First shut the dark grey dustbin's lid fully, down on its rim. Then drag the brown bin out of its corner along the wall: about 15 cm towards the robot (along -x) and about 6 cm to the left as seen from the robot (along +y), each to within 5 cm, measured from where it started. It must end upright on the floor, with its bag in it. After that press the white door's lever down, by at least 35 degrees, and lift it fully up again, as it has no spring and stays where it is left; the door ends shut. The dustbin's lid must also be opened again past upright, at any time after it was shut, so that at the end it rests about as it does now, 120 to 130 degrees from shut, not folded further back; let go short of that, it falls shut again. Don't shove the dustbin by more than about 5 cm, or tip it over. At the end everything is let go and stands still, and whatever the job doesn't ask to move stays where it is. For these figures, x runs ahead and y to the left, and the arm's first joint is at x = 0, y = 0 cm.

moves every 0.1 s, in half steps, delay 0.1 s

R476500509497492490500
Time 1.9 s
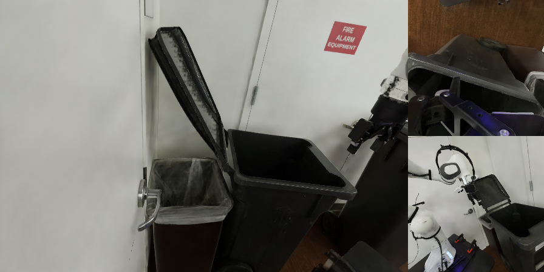C527 R622562372500600508404502473088e635477250

R451498516493484481500
R417496530488468464490
R398492542483458449490
R394492550478452440487
R395492553477450436495
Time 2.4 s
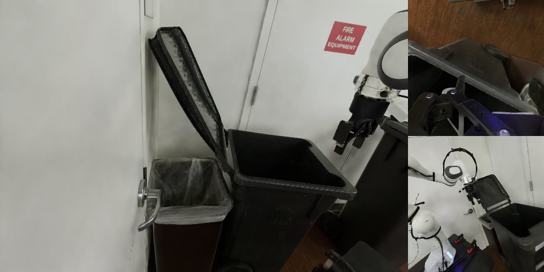C527 R608562375518598505414518453077e631473259

R403492553477450434491
R409492553477450436495
R413490552477450436492
R416490549477448436500
R418488549479448435493
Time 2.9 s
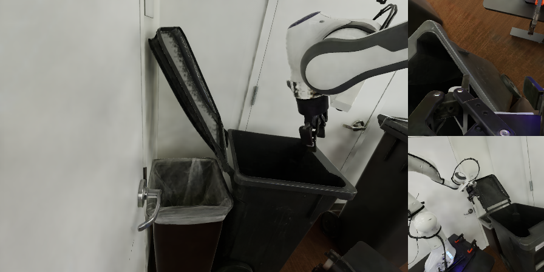C527 R590562381554584506448539424064e617469281

R418488547479446435500
R417488543481446435493
R416488541481446435500
R416488539484448436492
R415488537484448436500
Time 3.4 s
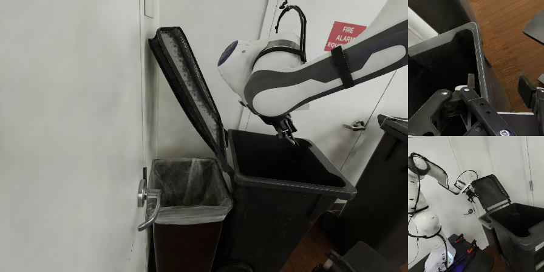C527 R575561386579557523496542409056e602472297

R414488535486448435493
R414490533487448435500
R413490529489448434493
R412490527492448436500
R411492524496446435492
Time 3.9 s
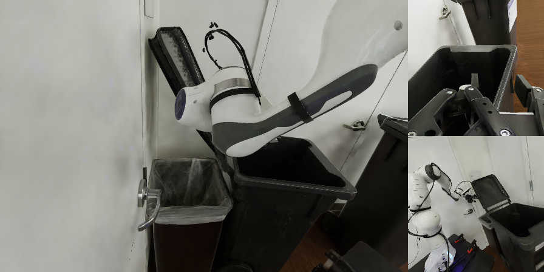C527 R560562391583526550544526414045e589478305

R410492520498446436500
R410494513500446435492
R411496509502444435500
R409498503504444436500
R408500499507442438500
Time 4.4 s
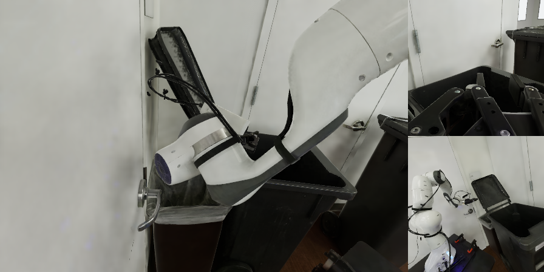C527 R542563394563497577578500437036e579484308

R407502494509442439500
R405504488512440440500
R400506485516440441500
R395510482519438443500
R386512495520436446500
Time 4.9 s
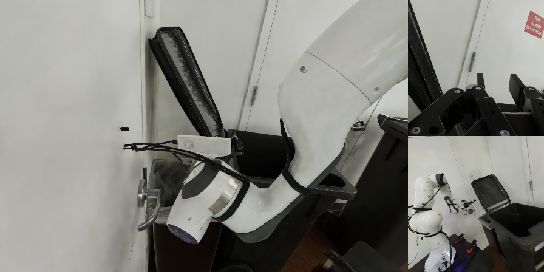C527 R522566393522475594591471471036e574487308

R380514510522436448500
R390514538520442455500
R401514560518448461500
R424510568513460471500
R438504568509472481500
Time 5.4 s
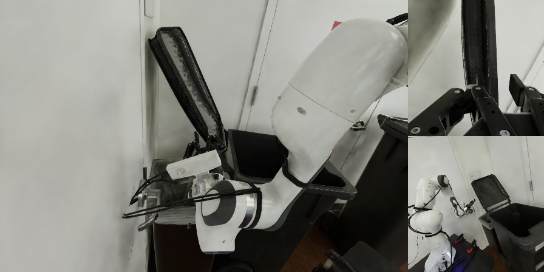C527 R503569399478462590585448499036e571491311

R453500553503486489500
R461498538502492493500
R471498523
R479500512
R486500510
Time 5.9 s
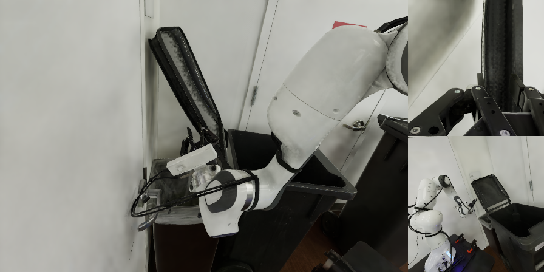C527 R498569406471462588583444503036e571493314

R490500509
R490498509
R490498509
R492498509
R495498506
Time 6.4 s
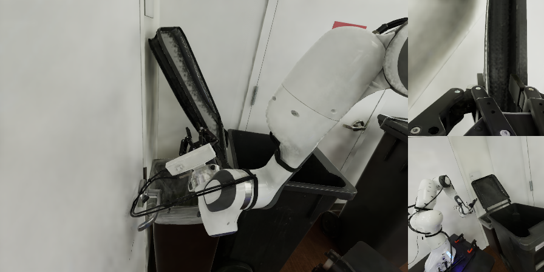C527 R497569406470462587582444504036e571493314

hold
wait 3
R499502511
R497502524
R496502537
R498502544
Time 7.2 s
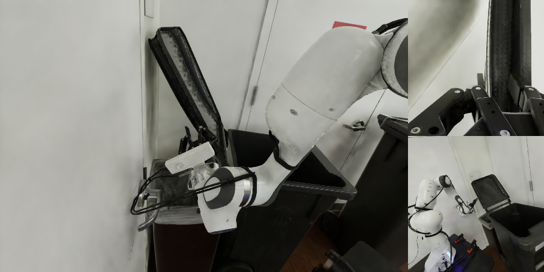C527 R496569409469462587582443504036e571494315

R498502544
R499500540
R499500532
R497500526
R504498520498502501484
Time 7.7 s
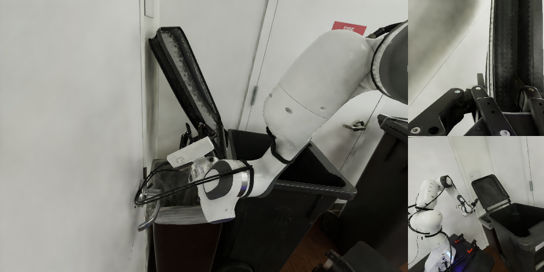C527 R496570415469462587582443504036e571495317

R509494518498502501484e495498491
R511492518501502502478e495498489
R510492514501502502488
R510492512499502504481
R507494508499502504486
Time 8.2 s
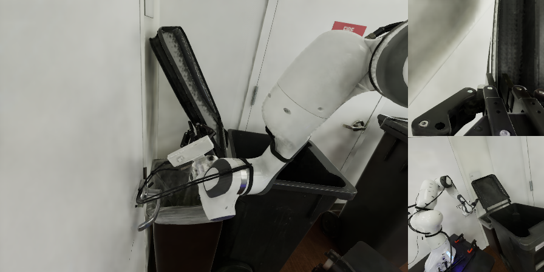C527 R496570417468463587581441504011e570495317

R509494508499502504489
R508494506499502504495
R508494506
R508494506
R508494506497502505497
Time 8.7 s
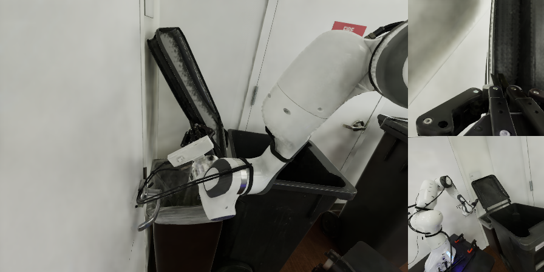C527 R496570417468462587581441504004e570495317

R508494506497502505497
R508494506498502507497
R508494506497502505497
R517486501499500511497
R527478494501500516497
R565456494501500533497
R604436493502500549497
R647424491500500565497
R678422490500500573497
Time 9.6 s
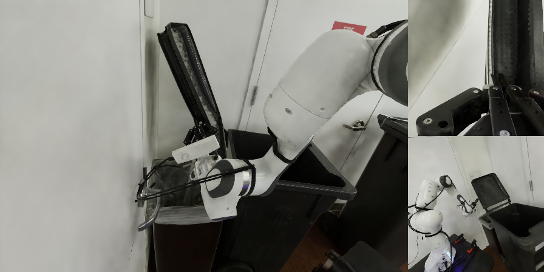C527 R503564417474456586590456504004e572493316

R695434489499500577497
R701448490498500578497
R697456489498500578497
R687456490498498578497
R676458491499496577497
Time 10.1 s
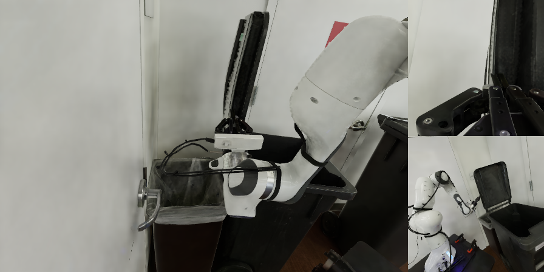C527 R538555416499449586600502503004e580487315

R664454490501496577497
R651464488506496577497
R642466486508496577497
R633480486512498576497
R630488487513500575497
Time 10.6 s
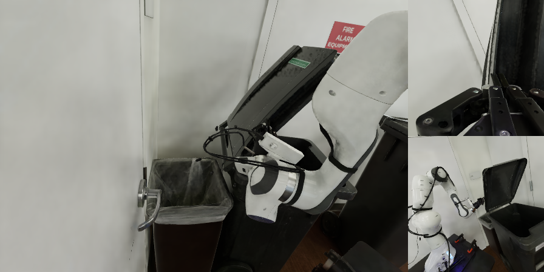C527 R569563416522459589587549501004e586483315

R623500487517502574497
R617508487519502574497
R609520487523504572497
R602528487525506572497
R590538488525508572497
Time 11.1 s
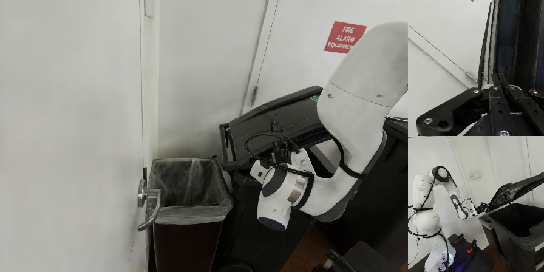C527 R590583416538478590553585498003e588485321

R582544489527510571498
R567534487527512563498
R555524488526512555498e496514516
R542504488524512541498e498506507
R536488488524512533498
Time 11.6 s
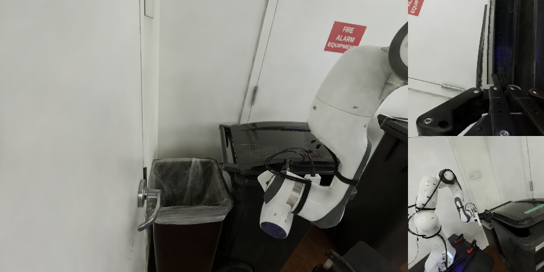C527 R599605416546495588514599498003e587492329

R528476490523510521498
R524472491522510512498
R519468493521510507498
R513470494519510501498
R506482492516508499498
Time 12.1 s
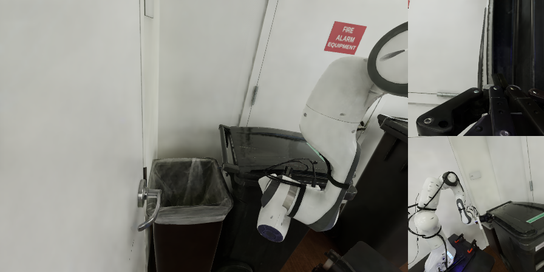C527 R601611416549498587504600500003e585496332

R502494491516506497498
R500496492514506498497
R498500494512506499497
R499500496510504499497
R501500496508504500497
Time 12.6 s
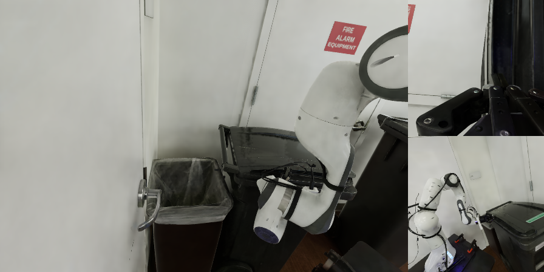C527 R600611415550494586505600504003e583498333

R499500496508502500497
R499500496507502502497
R499500496507502502497
R499500496507502502497
R499500496506502500497
R499500496506502500497
R499498498502502501514
R499496498500500500511
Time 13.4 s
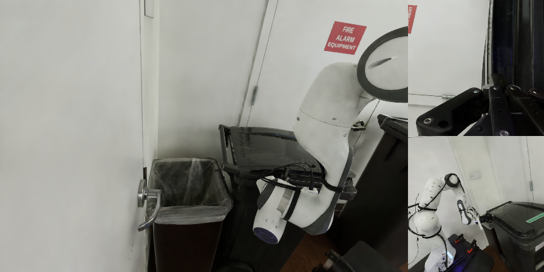C527 R600611415550494586505600504004e583498334

R499496498500500500530
R501502496498500501521
R499504490498500501518
R499510484496500501511
R496518464494500502500
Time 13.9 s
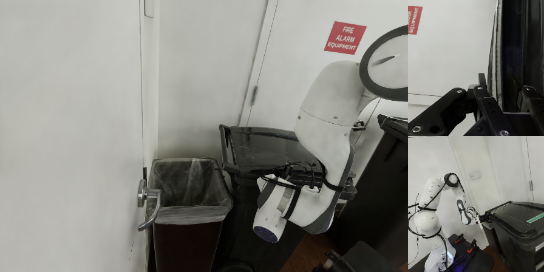C527 R600608416550491586505600507034e583498333

R493518446494500502500
R483514413487498504500
R474502387482496503500
R430498387467490508511
R392492394453484509511
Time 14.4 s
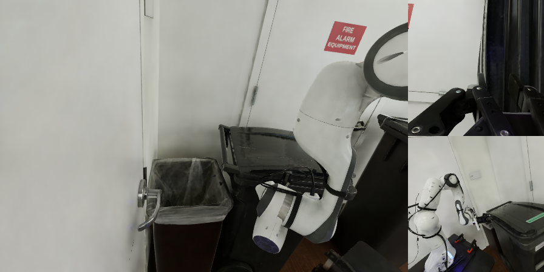C527 R595614404548501588503600497036e583494329

R365486429440480509518
R356482456432478509509
R362484477429476508516
R371488487428476508508
R379498491426476509515
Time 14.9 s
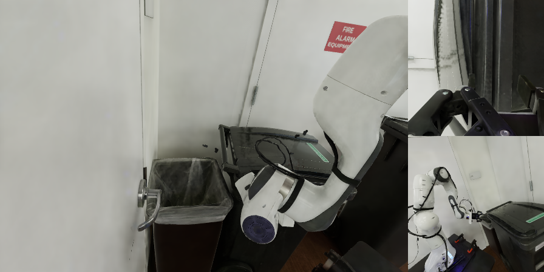C527 R565617396532543584498589455062e590483317

R379506493426476509508
R379512493428476508513
R377518492428476508506
R379522491432476509511
R381528493436476508506
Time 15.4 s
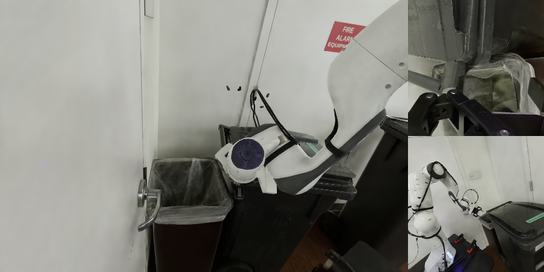C527 R541617396517580558502558419077e596480317

R379540493438476508512
R375548492436478508506
R366574497432476511505
R357598504429476512500
R382620511436478508500
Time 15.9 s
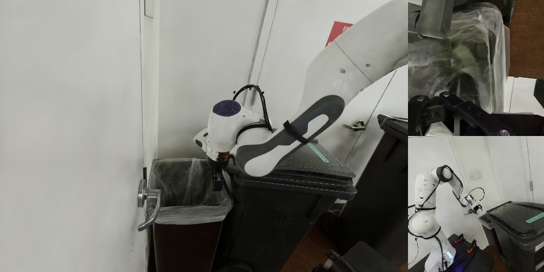C527 R518622397504597525512525404088e594490330

R404636515442482507500e466656628
R435630513457488504500e465636595
R456614506471492502500
R470580498483496499500
R481552491489496497500
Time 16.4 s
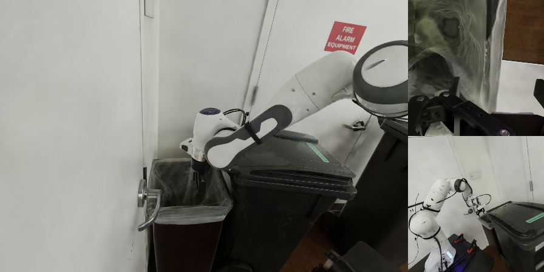C527 R507643402498600503518504402088e591509346

R488526487492496494500
R493510483494496493500
R498504480494498493500
R500504477494498493500
R503506474494498493500
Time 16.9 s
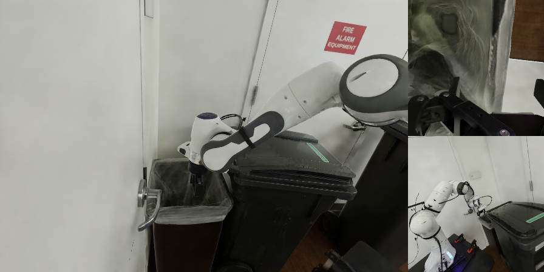C527 R505645404497600503518503402088e589514349

R503506474494498493500
R502506477494498493500
R500504485
R501500496
hold
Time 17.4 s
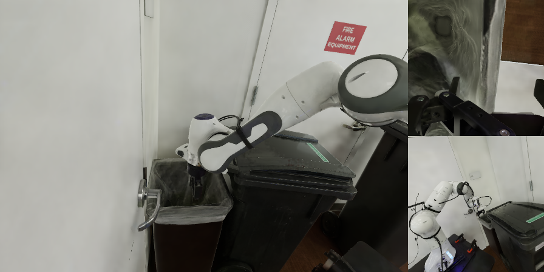C527 R505646400500600500519499402088e588514348

R503500503
hold
hold
hold
hold
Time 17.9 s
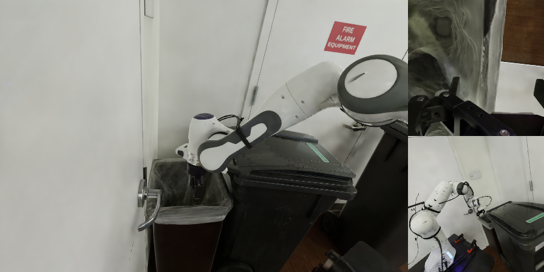C527 R506646401501600500519499402088e588515349

R499528498
R499556498501498502500
R499596498
R494626502
R490642507505496503500
R484644511506496505500
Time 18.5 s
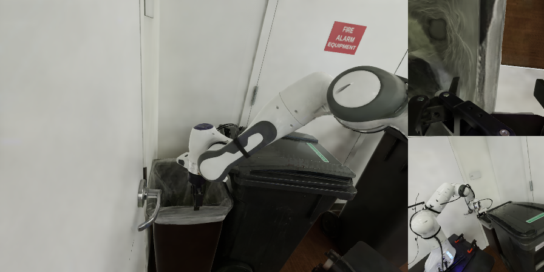C527 R508661399502600497520497402088e585522351

R481622514506498505500
R482602516506500505500
R482568518507500504500
R482542518507498504500
R482522516507498504500
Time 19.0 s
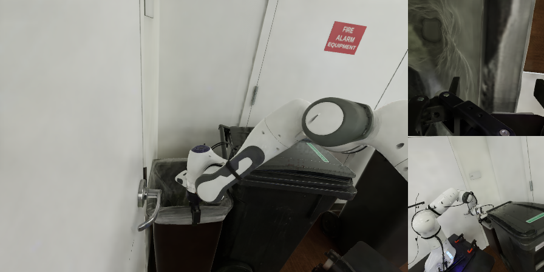C527 R508679399502600497520496402088e582536353

R485508515507498504500
R487504512507498504500
R491502511507498502500
R492504509505498503500
R492504509505498503500
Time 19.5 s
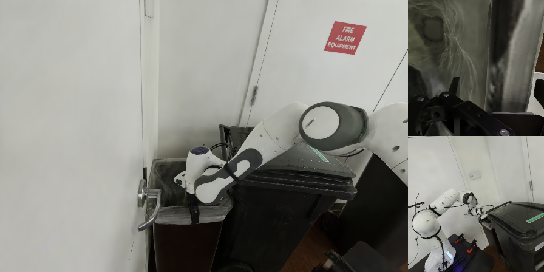C527 R507680400501600498520498402088e581538353

R493506506
R495504504
R498504501
hold
hold
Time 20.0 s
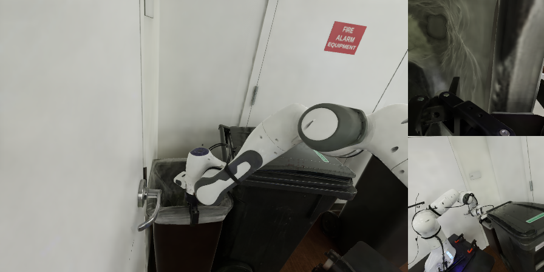C527 R506681400500600499522499402088e581539353

hold
hold
R500498500500502500460
R500498500500500500460
R500498500500500500460
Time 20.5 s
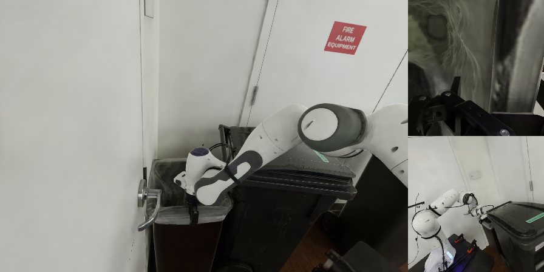C527 R506681400500600500521500402076e581539353

R500498500500500500460
R502498499500500500461
R501500496500500500466
R502502491498500499466
R502502491498500499466
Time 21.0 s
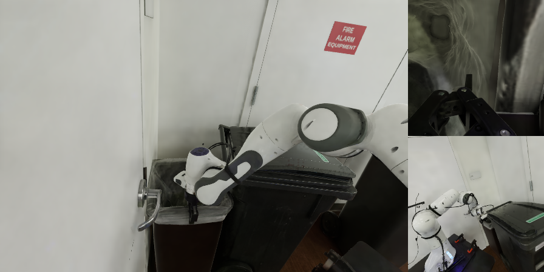C527 R505680401500600501521501402061e581538353

R502502491
R502502491
R502502491
R502502491
R502500491
R502500491
R503486489493500498490
R504474486486500496490
R505444480469500492490
R507416473451500489490
R508400462438500489490
R509402454430500489490
R511430438428500490490
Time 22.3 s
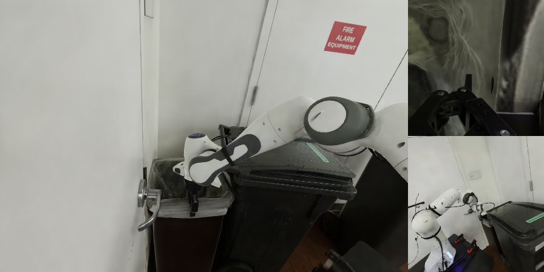C527 R506665401506598481520480404062e583538354

R514460427429500491490
R512490418438500495460
R510498418449500496460
R509498424462500498460
R509492429473498501460
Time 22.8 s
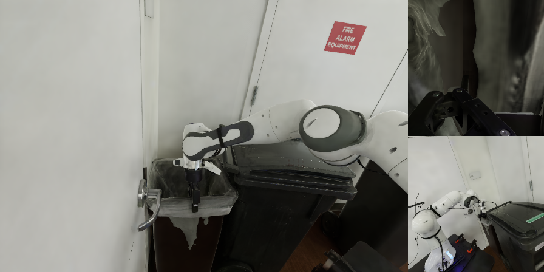C527 R508661394511590458516457411068e582543354

R510488420475498501460
R515486406475498501490
R517486393475498501490
R520482382475498501490
R525480376475498501490
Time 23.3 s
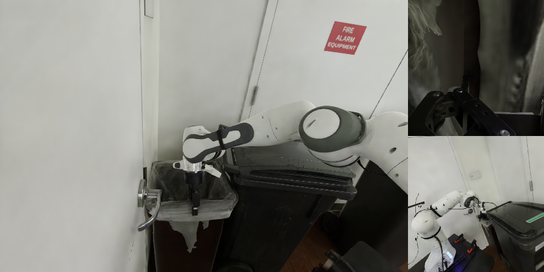C527 R508662391511590457517456412068e583543354

R526476374475498499490
R530474373475498499490
R530472373475498499490
R532472372475498499490
R533472370474500497490e529442500
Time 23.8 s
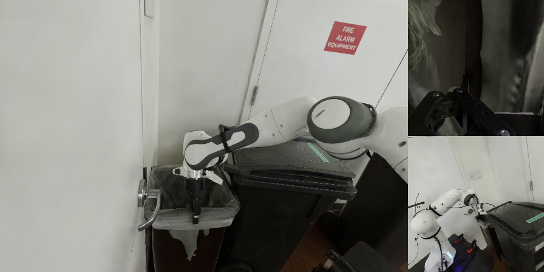C527 R509663381510589456517455413068e585537355

R533472370474500497490e527444499
R533470370474500497490
R535472369474500497490
R536472371474500497490
R536472373474500497490
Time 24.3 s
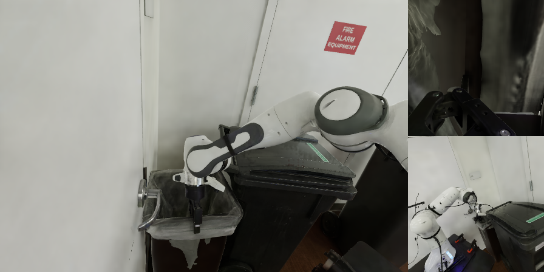C527 R510663371510589455518454413069e587532355

R536470373474502497490
R536470371474502497490
R536470371474502495490
R535470369474502495490
R535470369474502495490
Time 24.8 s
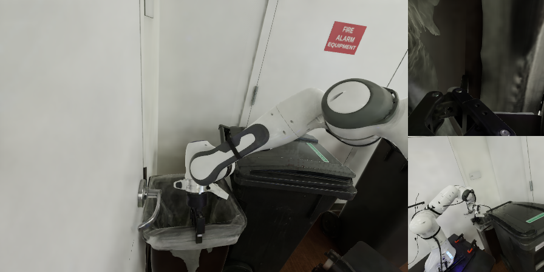C527 R513663362511588454519452414069e589527354

R533470376474502495490
R533470384474502497490
R525478422482502497490
R517484458489502499490
R510506493507502502490
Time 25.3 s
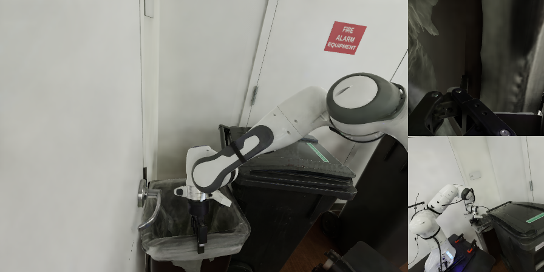C527 R514663355511587452519451415070e589525353

R504526520524502505490
R502538535538502510490
R501542546548500509490
R504530536546498508460
R506518527541498505460
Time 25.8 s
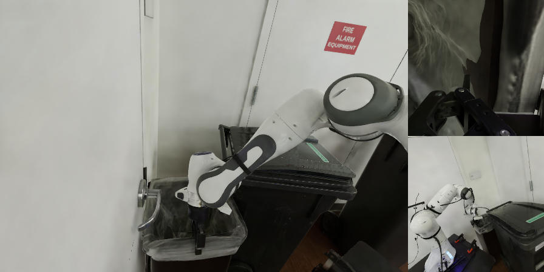C527 R512672361505596472519471406063e586524352

R509504510528498504460
R511494501520498503460
R514488498511498501460
R515486500506498500460
R513486501504498499460
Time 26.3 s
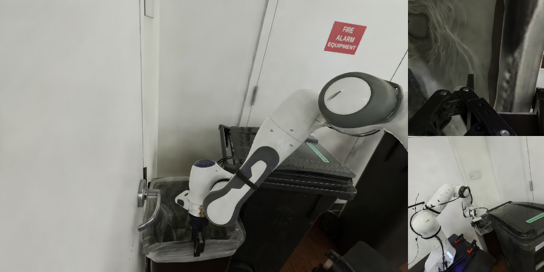C527 R512674362503599483520483403057e582522349

R513486501504498499460
R511488501
R511488501
R510488499
R506492500
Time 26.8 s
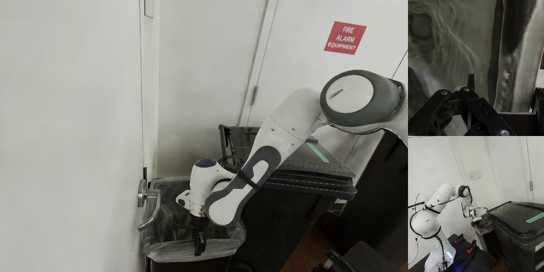C527 R513673362503599484520484403056e582520348

R504496499
hold
hold
hold
hold
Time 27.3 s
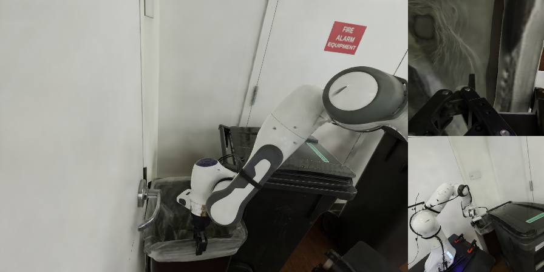C527 R514672362503599485520485403055e582519348

R500500500500500500534
R500498500500500500534
R500496500500500500534
R498492501500500500526
R496470501500500500517
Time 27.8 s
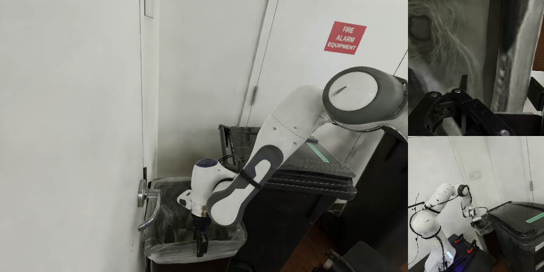C527 R514673362504599485520484403080e583518347

R495450504501498502508
R494404502
R498366499
R501334498488512501500
R507316496478524504500
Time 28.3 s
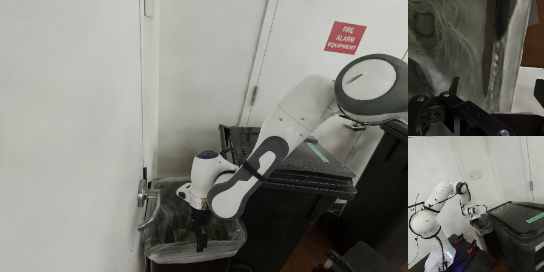C527 R512659363502599486518485403088e587510345

R507330494465538510500
R504352493456550515500
R493380490449556517494
R480398489445560520494
R463410488445560524493
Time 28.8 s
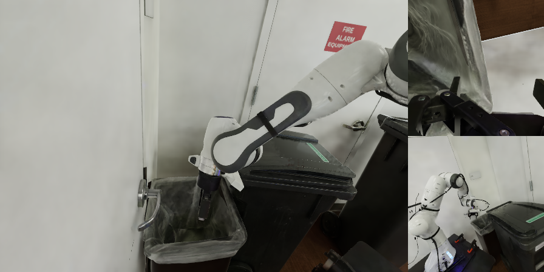C527 R512633362487593465486463408082e602498343

R451412487445562524500
R438418487445564524495e561518524
R428420490443566525500
R420424490443568527494
R413426494443568527500
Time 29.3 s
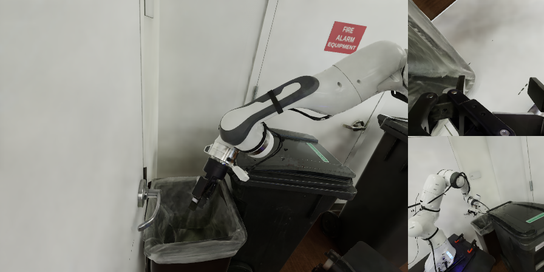C527 R504621360458575449458434438077e612500346

R402436493446570528493
R393446491446572528500
R392466486451566527500
R397482482457558525500
R406494484469542522500
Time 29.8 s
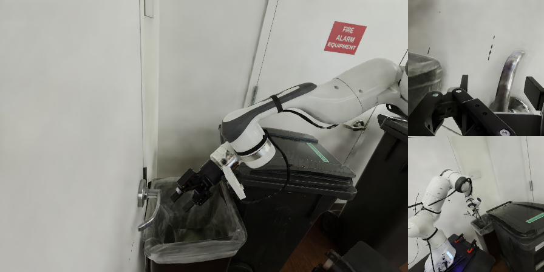C527 R489616355431555453448417481070e618508352

R413500488476530519500
R422500498486518517500
R428498504492512515500
R437490514498510513500
R446484522499508513500
